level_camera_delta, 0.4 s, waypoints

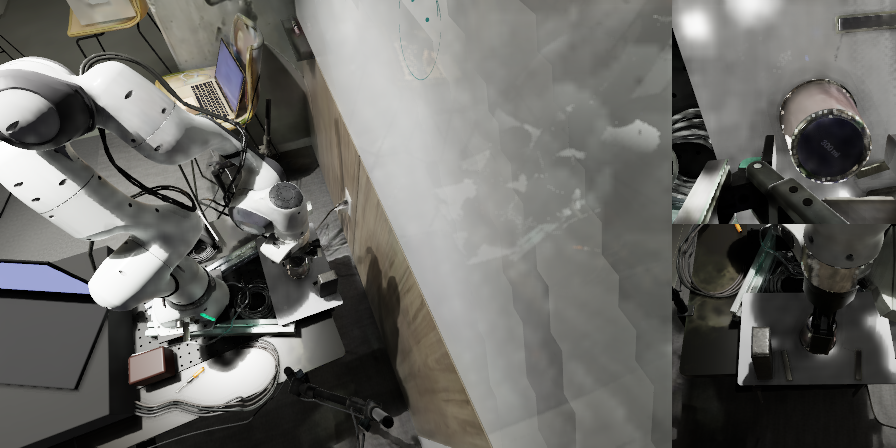R -116 906 389, -3 100 -1, 99 4 16, 80. Camera 1019, 0 87 50, 100 0 0

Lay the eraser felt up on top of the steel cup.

R516419486521493506507
